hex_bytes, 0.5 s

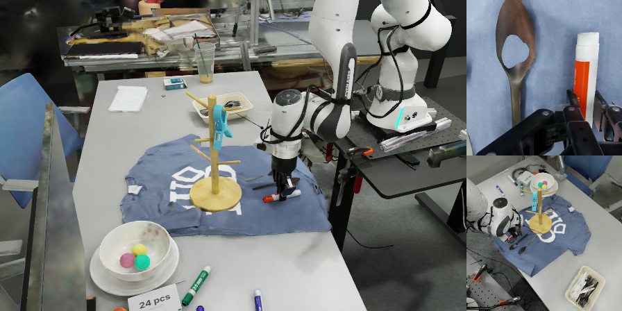R 147 877 1012, 1 100 0, 30 0 -95, 18. Camera 892, 0 58 81, 100 0 0

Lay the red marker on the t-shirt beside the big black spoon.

7FF8037FD800800800FFA
